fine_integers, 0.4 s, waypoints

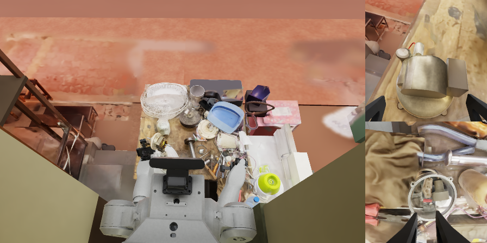R 382 -344 116, 1 7 -100, 100 -5 1, 20. L 607 303 40, 74 23 -63, 31 -95 1, 89. Camera -106 -38 1623, 51 3 -86, 2 -100 -2
38207,-34374,11562,-22421,-21438,-870,2039,60719,30271,3985,-26990,-4389,-12788,8948

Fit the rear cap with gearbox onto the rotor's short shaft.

38210,-34374,11564,-22420,-21441,-876,2009,61857,30712,3263,-27280,-3999,-12728,8997
